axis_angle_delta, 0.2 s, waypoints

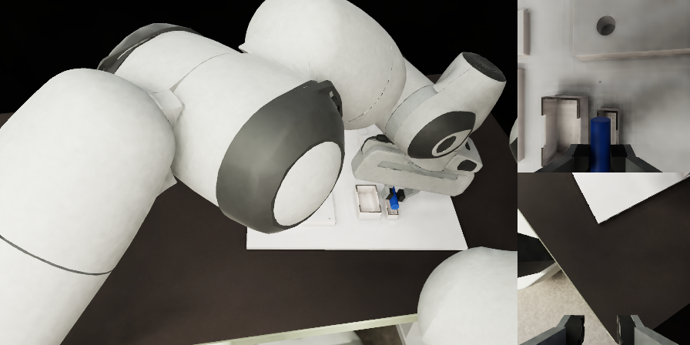R 276 -499 129, 0 0 -100, 83 -55 0, 24. L 431 -296 46, 2 24 -97, -10 -96 -24, 13. Camera -107 5 716, 68 -7 -73, -10 -99 0

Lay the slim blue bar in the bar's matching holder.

right position: 0.0 -0.1 -0.1; rotation: -0.28 0.94 0.21 0.2; gripper: 2.4
left position: 0.1 -0.1 -0.1; rotation: 0.29 -0.96 0.06 0.3; gripper: 0.0
